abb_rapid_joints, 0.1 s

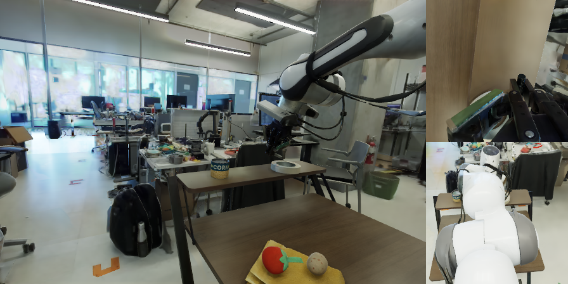R joints 6 62 -8 -55 15 136 71, 872 31 211, 34 8 -94, 91 20 35, 12. Camera 277 547 371, 89 -42 -17, -42 -91 5
MoveAbsJ [5.7,61.6,-8.4,-55.0,14.9,136.4,70.8], vmax, fine, tool0;
g_MoveTo 12.4;

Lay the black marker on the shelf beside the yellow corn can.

MoveAbsJ [13.4,57.7,-12.8,-62.5,9.5,140.6,74.2], vmax, fine, tool0;
g_MoveTo 0.0;
